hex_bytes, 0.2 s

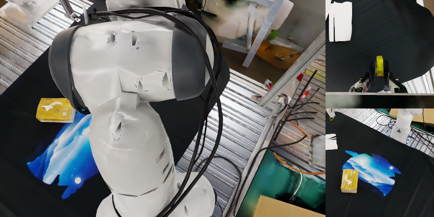R 49 755 556, 14 99 -9, 86 -7 51, 11. Camera 859, -3 91 41, 100 3 0

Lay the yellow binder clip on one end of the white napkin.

9906638888599B69ADFFF
